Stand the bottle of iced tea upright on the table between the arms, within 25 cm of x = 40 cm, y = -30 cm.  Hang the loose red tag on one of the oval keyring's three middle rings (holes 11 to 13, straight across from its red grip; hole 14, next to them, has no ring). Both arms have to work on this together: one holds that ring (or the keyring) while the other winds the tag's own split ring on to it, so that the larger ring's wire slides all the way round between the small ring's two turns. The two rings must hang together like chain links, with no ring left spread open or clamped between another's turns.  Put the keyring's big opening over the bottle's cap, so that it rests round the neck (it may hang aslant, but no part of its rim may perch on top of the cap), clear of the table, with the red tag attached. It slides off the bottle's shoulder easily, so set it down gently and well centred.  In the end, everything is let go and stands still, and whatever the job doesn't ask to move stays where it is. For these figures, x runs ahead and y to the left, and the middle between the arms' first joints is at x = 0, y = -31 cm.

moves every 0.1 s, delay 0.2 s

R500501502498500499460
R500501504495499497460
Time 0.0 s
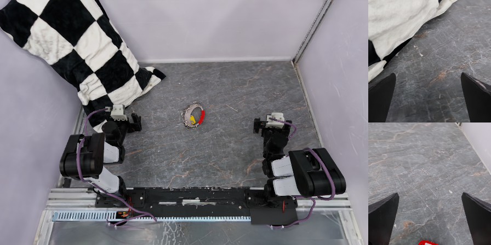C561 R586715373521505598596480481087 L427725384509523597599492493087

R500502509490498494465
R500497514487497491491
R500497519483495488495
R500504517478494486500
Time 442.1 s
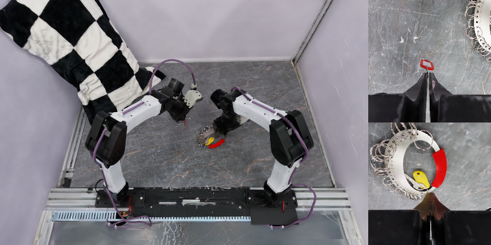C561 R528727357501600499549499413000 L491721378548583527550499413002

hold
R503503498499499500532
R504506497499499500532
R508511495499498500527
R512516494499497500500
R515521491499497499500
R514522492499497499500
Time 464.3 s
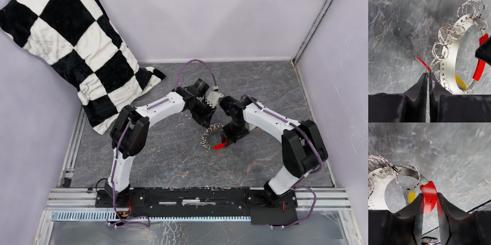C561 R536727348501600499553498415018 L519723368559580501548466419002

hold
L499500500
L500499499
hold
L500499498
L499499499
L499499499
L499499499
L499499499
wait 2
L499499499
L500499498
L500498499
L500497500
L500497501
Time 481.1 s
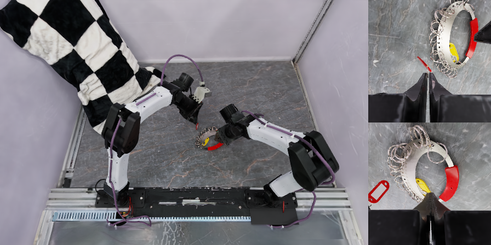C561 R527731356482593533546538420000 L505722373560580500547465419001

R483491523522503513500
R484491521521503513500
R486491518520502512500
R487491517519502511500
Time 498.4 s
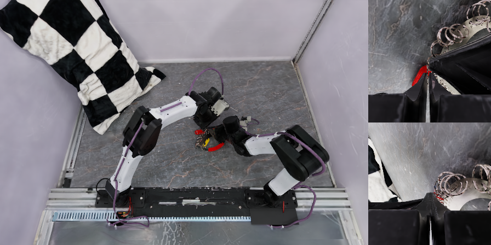C561 R520733371466563570528578444000 L515734370530594513557493418001

R502502499
R502502499
R502502499
hold
hold
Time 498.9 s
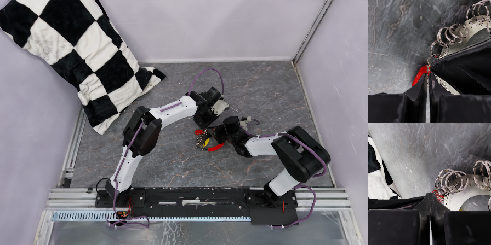C561 R520733371466562570527578444000 L515734370530594513557493418001

hold
L499499500
hold
L499498499
L498496499
L498496498
L498495499
L498495498
L498497499
L498497499
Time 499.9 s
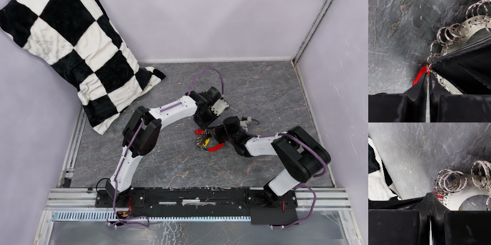C561 R520733371466563570528578444000 L515733370530594513557493418001

L498498499
L498498499
L498498499
L499498499
hold
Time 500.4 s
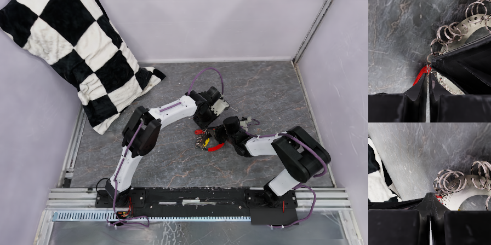C561 R520733371466563570528578444000 L514733370530594513557493418001

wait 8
R501500498 L499501501
R502500496 L498502502
R503499494 L498502503
R503498493 L498502503
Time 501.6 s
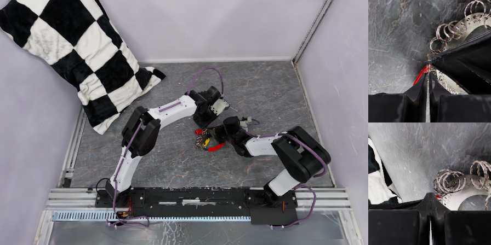C561 R520733370467563570528578444000 L514732369530594513557493418001

R502498495 L498501502
R502500495 L498502503
R502501494 L498502502
R502501495 L498502502
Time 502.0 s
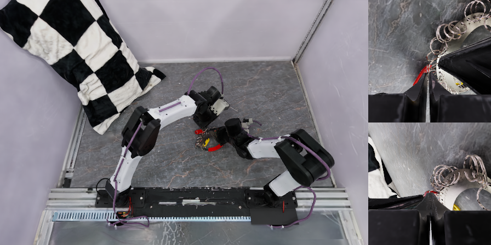C561 R521733369466562571527578444000 L514732369530594513557493418001

R500500497 L498502502
L498502502
L498502502
L498502502
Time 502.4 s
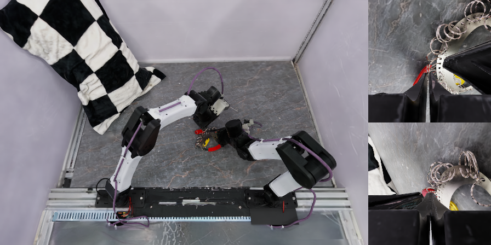C561 R522733367466563570528578444000 L514732369530594513557493418001

L499501501
hold
hold
hold
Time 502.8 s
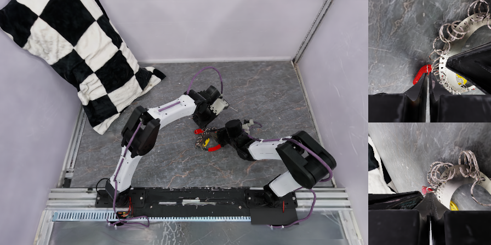C561 R522733367466562570527578444000 L514732370530594513557493418001

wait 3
R501501502
R501503503
R502504504
R502506505
R502507505
R500505504
R500504504
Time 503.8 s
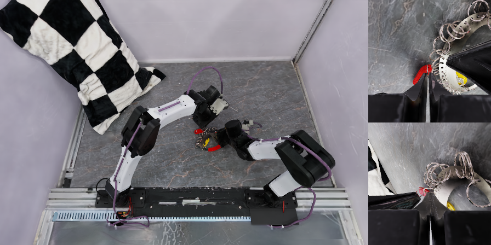C561 R522735367467564570528577443000 L514732370530594513557493418001

R500503503
R501505502
R502506500
R502506500
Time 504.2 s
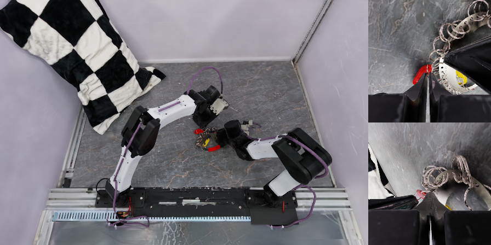C561 R522736367467564570528577443000 L514732370530594513557493418001

R502506500
R502505500
R502506500
R502506499
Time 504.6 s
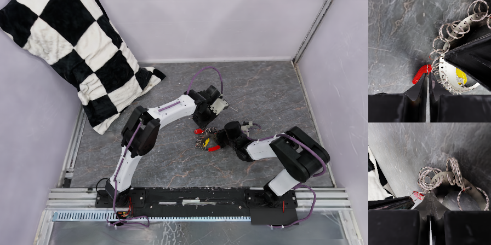C561 R522737367467563570528577443000 L514732370530594513557493418001

R502505499
R503505499
R503505499
R503506498
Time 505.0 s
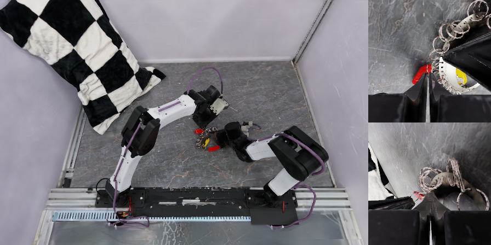C561 R522737367466562571527578444000 L514732370530594513557493418001

R502505498
R502505498
R502505498
R502505498
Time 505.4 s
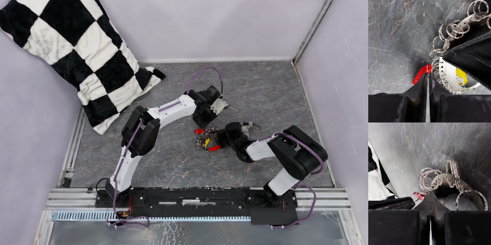C561 R522737367466561571526579445000 L514732370530594513557493418001

R502504497
R502505497
R502504497
R502504497
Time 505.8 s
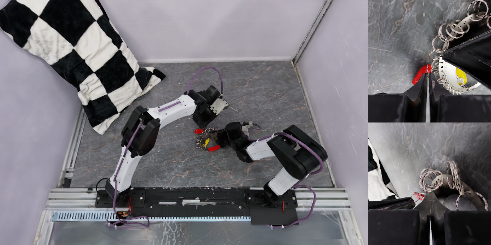C561 R522737368465561571526579445000 L514732370530594513557493418001

R502506497
R502507496
R502508496
R502509496
R503509496
R503509496497500498500
R503509495497500498500
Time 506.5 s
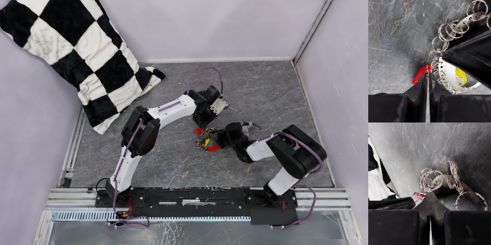C561 R522737368465560572526580446000 L514732370530594513557493418001

R503509495497500498500
R503509495497500498500
R503509495497500498500
R503509495497500498500
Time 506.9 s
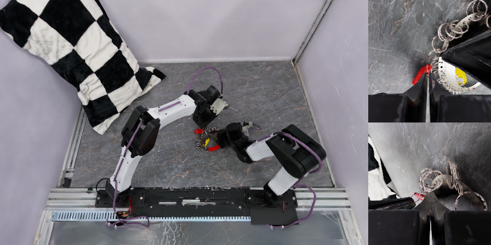C561 R522737368464559572526580446000 L514732370530594513557493418001

R503509495497500497500
R503508495497500497500
R503508496497500498500
R502507497497500498500
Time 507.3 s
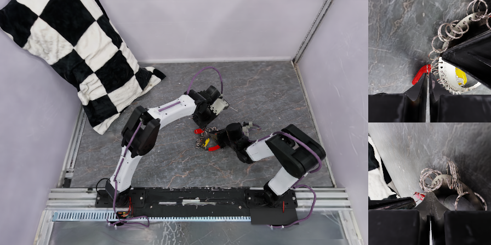C561 R522737368464559572525581447000 L514732370530594513557493418001

R502506497497500498500
R502506496497500498500
R502506496497500498500
R502506496497500498500
R502506496497500498500
R502506497497500498500
R502506497497500498500
R502506497497500498500
R502506496497500498500
R502506496497500498500 L501501501500501501499
R502506496497500498500 L502502503499502502499
R502506497497500498500 L503503504499504504499
R502506497497500498500 L502504505498506506499
R502506496497500498500 L499504501498505506499
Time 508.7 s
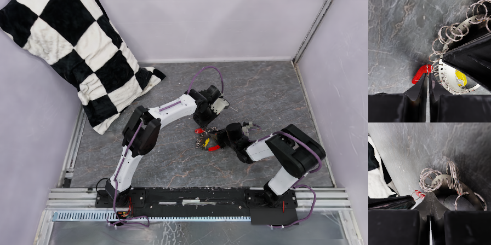C561 R522737368464559572525581447000 L515732371530594513557493418001

R502506496497500498500 L497504500497505506499
R502506496497500498500 L496505498497506507499
R502506496497500498500 L497504499497506507499
R502506496497500498500 L498504498498505506499
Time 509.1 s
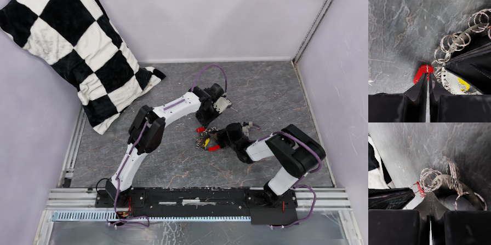C561 R522737368464559572525581447000 L516733373527596511554494416001

R502506496497500498500 L495504495498504505499
R502506497497500498500 L495502494499503504499
R502506497497500498500 L496501495499502503499
R502506497497500498500 L497500496500502503499
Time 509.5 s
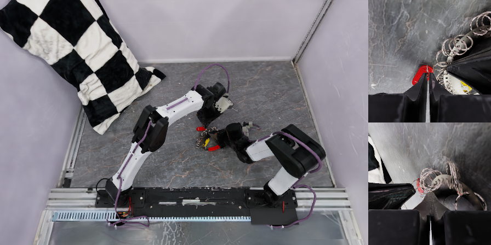C561 R522737368464559572525581447000 L517734374525597508552494415001

R502506496497500498500 L497501497500502502499
R502506496497500498500 L498501497
R502506496497500498500 L498501498
R502506497497500498500 L498501498
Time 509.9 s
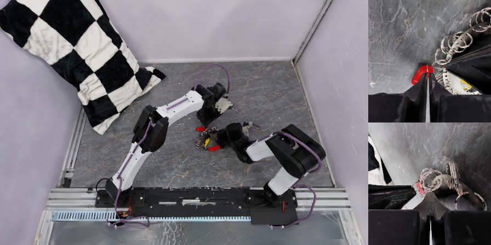C561 R522737368464559572525581447000 L516734373524597507551494414001

R502506496497500498500 L498501499
R502506496497500498500 L498501500
R502506496497500498500 L498501501
R502506497497500498500
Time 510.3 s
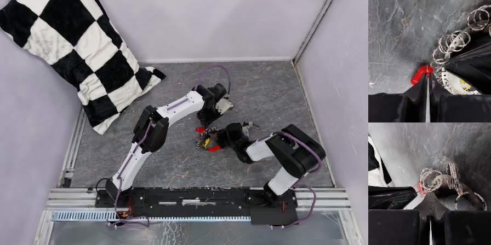C561 R522737368464559572525581447000 L516734373523597507550494414001

R502506497497500498500
R502506497497500498500
R502506496497500498500 L499501500499500503499
R502506496497500498500 L500502500497500505499
R502506496497500498500 L501503501496500507499
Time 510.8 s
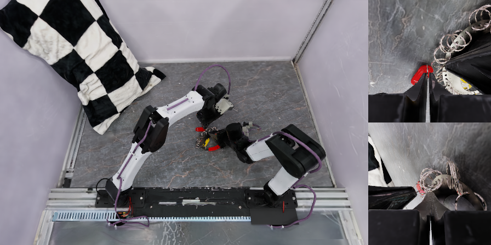C561 R522737368464559572525581447000 L516734373523597507550495413001

R502506496497500498500 L502502500495500508499
R502506497497500498500 L500502497495500509499
R502506497497500498500 L498502495494501510499
R502506497497500498500 L495502493495500508499
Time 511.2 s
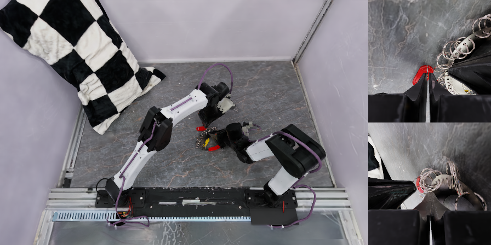C561 R522737368464559572525581447000 L518735375518598505550495414001

R502506496497500498500 L493502492495500506499
R502506496497500498500 L491502491496500505499
R502506496497500498500 L494502494497500503499
R502506497497500498500 L497501497
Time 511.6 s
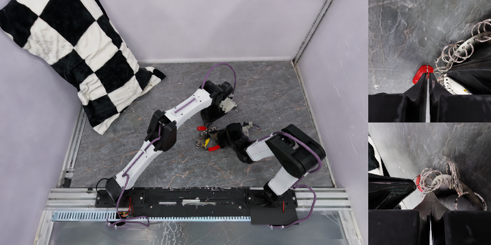C561 R522737368464559572525581447000 L518735374513599502550495413001

R502506497497500498500 L498501498
R502506496497500498500
R502506496497500498500
R502506496497500498500
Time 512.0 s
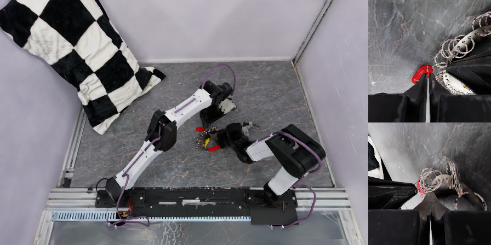C561 R522737368464559572525581447000 L517735373511599500550495413001

R502506497497500498500
R502506497497500498500
R502506496497500498500
R502506496497500498500
R502506496497500498500 L500501499
R502506496497500498500 L501502499
R502506497497500498500 L501502498
R502506497497500498500 L501502497
R502506496497500498500 L502502496
R502506496497500498500 L502503496
R502506496497500498500 L502503496
R502506497497500498500 L502502496
R502506497497500498500 L503503497
R502506497497500498500 L503503498
R502506496497500498500 L503502498
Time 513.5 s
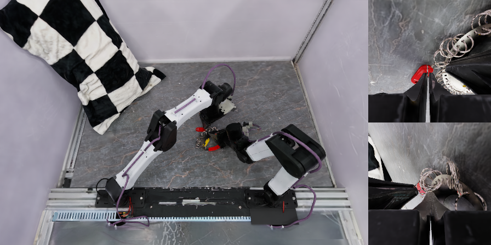C561 R522737368464559572525581447000 L517735373510599500550495413001

R502506496497500498500 L502502498
R502506496497500498500 L502502498
R502506496497500498500 L502502498
R502506496497500498500 L503502499
R502506497497500498500 L503502500
R502506497497500498500 L503502500
R502506497497500498500 L502502500
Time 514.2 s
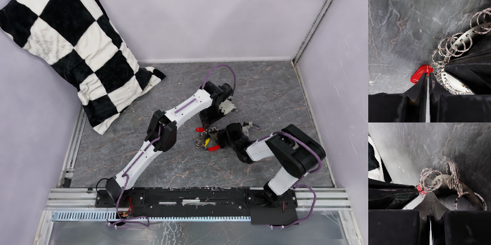C561 R522737368464559572525581447000 L517735372510599500549495413001

R502506496497500498500 L502502500
R502506496497500498500 L502502500
R502506496497500498500 L502502500
R502506496497500498500 L503502501
R502506497497500498500 L504502501
R502506497497500498500 L505502501
R502506497497500498500 L506502501
R502506496497500498500 L505502500
R502506496497500498500 L503502500
R502506497497500498500 L502502499
R502506497497500498500 L502502499
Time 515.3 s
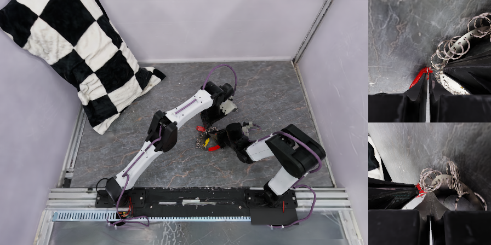C561 R522737368464559572525581447000 L518735373511599500549495413001

R502506496497500498500 L502502499
R502506496497500498500 L502502499
R502506496497500498500 L501502499
R502506497497500498500
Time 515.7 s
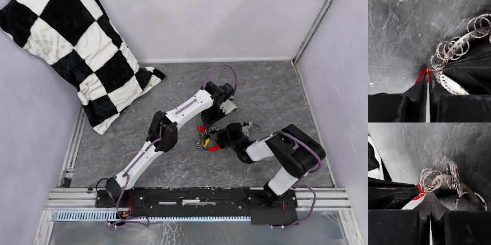C561 R522737368464559572525581447000 L518735373511599501549495413001

R502506497497500498500
R502506496497500498500
R502506496497500498500
R502506496497500498500
R502506497497500498500
R502506497497500498500
R502506496497500498500
R502506496497500498500 L501502499
R502506496497500498500 L501502498
R502506497497500498500 L501502498
R502506497497500498500 L501502497
R502506496497500498500 L501501497
R502506496497500498500 L501502497
R502506496497500498500 L501502497
R502506497497500498500 L501502497
R502506496497500498500 L501501497
R502506496497500498500 L501501497
R502506496497500498500 L501501497
R502506497497500498500 L501501497
R502506497497500498500 L501501497
R502506496497500498500 L501501497
R502506496497500498500 L501502497
R502506496497500498500 L501501497
R502506497497500498500 L501501497
R502506497497500498500 L501501497
R502506496497500498500 L502501496
R502506496497500498500 L502501495
R502506496497500498500 L503500495
R502506497497500498500 L502500495
R502506497497500498500 L502500495
R502506496497500498500 L502500495
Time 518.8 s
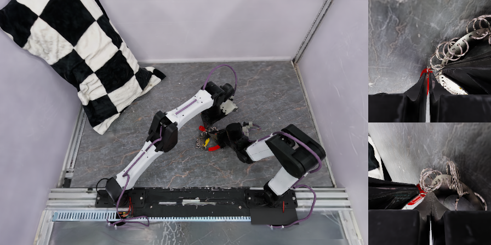C561 R522737368464559572525581447000 L518735373511599501550495413001

R502506496497500498500 L502501495
R502506496497500498500 L502500495
R502506497497500498500 L502500495
R502506497497500498500 L502500495
R502506496497500498500 L502501495
R502506496497500498500 L502500495
R502506496497500498500 L502500495
R502506496497500498500 L502500495
R502506497497500498500 L502500495
R502506497497500498500 L502500495
R502506497497500498500 L502500495
R502506496497500498500 L502499495
R502506496497500498500 L503498495
R502506496497500498500 L503497495
R502506496497500498500 L503496494
R502506496497500498500 L503495494
R502506497497500498500 L503495494
R502506497497500498500 L503496494
R502506496497500498500 L503495494
R502506496497500498500 L503495494
R502506496497500498500 L503495494
R502506497497500498500 L503495494
R502506497497500498500 L503495494
R502506496497500498500 L503495494
R502506496497500498500 L503495495
R502506496497500498500 L503496495
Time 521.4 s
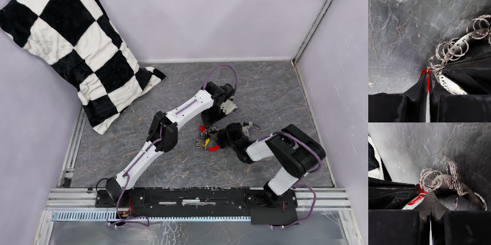C561 R522737368464559572525581447000 L518735373510599501550495413001

R502506497497500498500 L502496495
R502506497497500498500 L502496495
R502506496497500498500 L502496495
R502506496497500498500 L502496496
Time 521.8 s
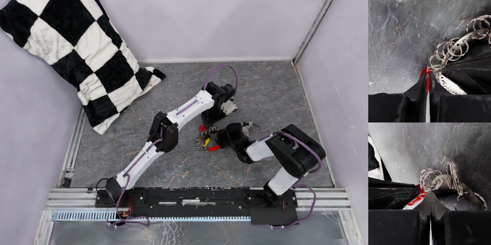C561 R522737368464559572525581447000 L518735372509600501550496413001

R502506496497500498500 L502496496
R502506496497500498500 L502496496
R502506497497500498500 L502496496
R502506496497500498500 L502496496
R502506497497500498500 L502496496
R502506496497500498500 L502496496
R502506497497500498500 L502496496
R502506496497500498500 L502496496
R502506497497500498500 L502497496
R502506496497500498500 L502496496
R502506496497500498500 L502495496
R502506496497500498500 L503494496
R502506496497500498500 L503493495
R502506497497500498500 L503492495
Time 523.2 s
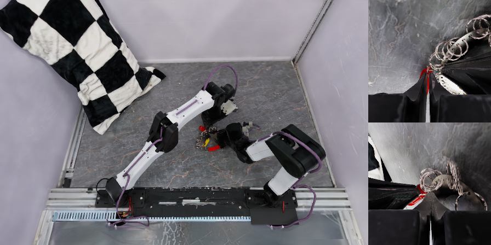C561 R522737368464559572525581447000 L518735372509600501550496413001

R502506497497500498500 L503491495
R502506497497500498500 L504491496
R502506496497500498500 L504491496
R502506496497500498500 L504492496
R502506496497500498500 L504492496
R502506497497500498500 L505492497
R502506496497500498500 L505492497
R502506496497500498500 L505492497
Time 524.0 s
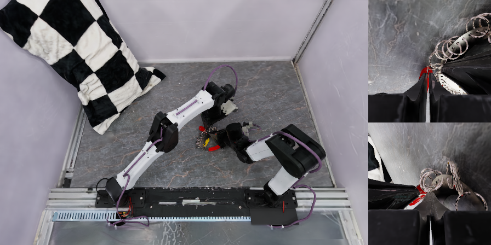C561 R522737368464559572525581447000 L518735372509600501550496413001

R502506496497500498500 L504493497
R502506497497500498500 L504493497
R502506497497500498500 L504493497
R502506497497500498500 L504493497
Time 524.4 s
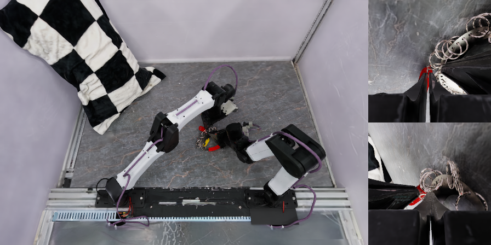C561 R522737368464559572525581447000 L518735372508600500550496414001

R502506496497500498500 L504493497
R502506496497500498500 L504493497
R502506496497500498500 L504492496
R502506497497500498500 L505491497
R502506497497500498500 L505490497
R502506496497500498500 L505489496
R502506496497500498500 L505489496
R502506496497500498500 L505489496
R502506497497500498500 L505489496
R502506497497500498500 L505489497
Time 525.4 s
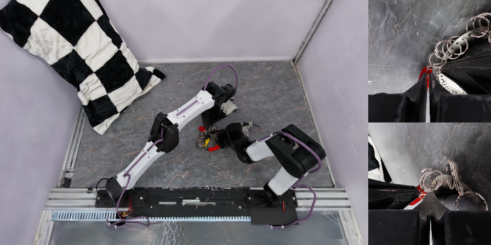C561 R522737368464559572525581447000 L518735372508600500550496414001

R502506496497500498500 L505489497
R502506496497500498500 L505489497
R502506496497500498500 L505489497
R502506497497500498500 L505489497
R502506497497500498500 L505489497
R502506497497500498500 L505489497
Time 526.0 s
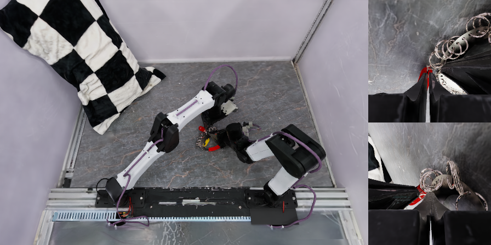C561 R522737368464559572525581447000 L518735372508600500550496414001

R502506496497500498500 L505489497
R502506496497500498500 L505489497
R502506496497500498500 L505489497
R502506497497500498500 L505489496
R502506497497500498500 L506488495
R502506497497500498500 L506488494
R502506496497500498500 L507487494
R502506497497500498500 L506488494
R502506496497500498500 L506488494
R502506497497500498500 L506488494500500497499
R502506497497500498500 L506488494500500497499
R502506497497500498500 L506488494500500497499
R502506497497500498500 L506488494500501497499
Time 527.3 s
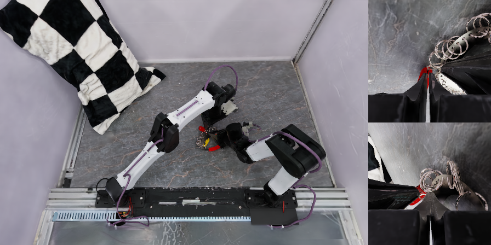C561 R522737368464559572525581447000 L518735372508600501551497414001

R502506496497500498500 L506488494500501497499
R502506497497500498500 L506488494500501497499
R502506497497500498500 L507488494500501497499
R502506497497500498500 L506488494500501497499
R502506497497500498500 L506488494500501497499
R502506497497500498500 L506488494500501496499
R502506497497500498500 L506488494500501496499
R502506497497500498500 L506488494500501497499
R502506497497500498500 L506487494499501497499
R502506497497500498500 L506487494499501497499
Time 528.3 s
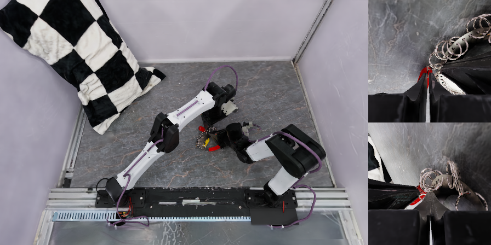C561 R522737368464559572525581447000 L518735372507600501551497414001

R502506497497500498500 L506487494499501497499
R502506497497500498500 L506488494500501496499
R502506497497500498500 L507488494500501496499
R502506497497500498500 L507488494500501496499
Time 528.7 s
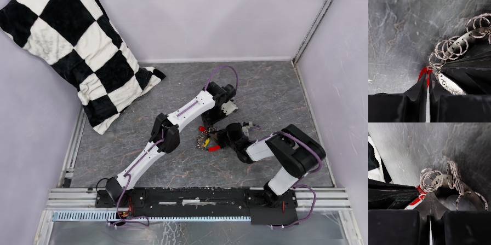C561 R522737368464559572525581447000 L518735372507600501551497414001

R502506497497500498500 L506487494500501496499
R502506497497500498500 L506487494500501496499
R502506497497500498500 L506487494499501497499
R502506497497500498500 L505487493499501497499
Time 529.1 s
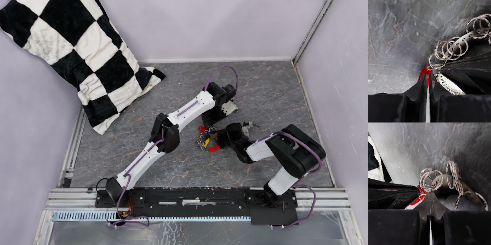C561 R522737368464559572525581447000 L518735372507600501551497414001

R502506497497500498500 L506487494500501496499
R502506497497500498500 L506487494500501496499
R502506497497500498500 L506487494500501496499
R502506497497500498500 L506487494500501496499
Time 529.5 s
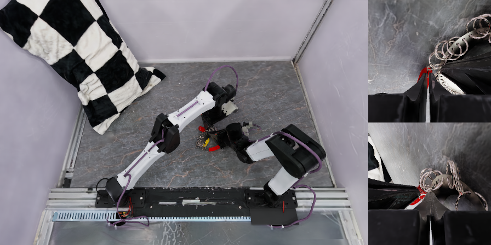C561 R522737368464559572525581447000 L518735372507600501551498414001

R502506497498500498500 L506487494499501496499
R502506497498500498500 L505487494499501496499
R502506497498500498500 L505486494499501496499
R502506497497500498500 L506485495500501496499
R502506497497500498500 L506484495500501496499
R502506497497500498500 L506482495500501496499
R502506497497500498500 L506482495500501496499
R502506497497500498500 L507483495500501496499
R502507497497500498500 L507484495500501496499
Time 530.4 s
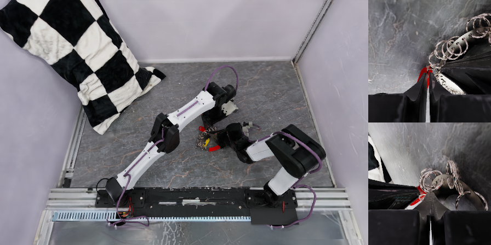C561 R522737368464559572525581447000 L518735372507600501551498414001

R502507497497500498500 L507484495500501496499
R502507497497500498500 L507484495500501496499
R502507497497500498500 L507484495500501495499
R502507497497500498500 L507484495500501495499
